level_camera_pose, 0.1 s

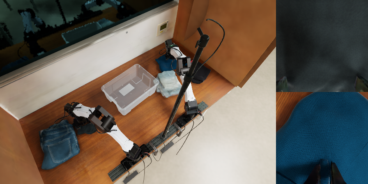R 323 1201 1224, 29 83 48, 88 -3 -47, 10. L -387 1205 536, 0 100 1, 89 0 46, 71. Camera 1248, 0 82 57, 100 0 0
R581800556529583548588497453010 L403801384500600501589500546071

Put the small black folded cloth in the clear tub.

R580772558527573563588508453000 L405803383501600500589499546070
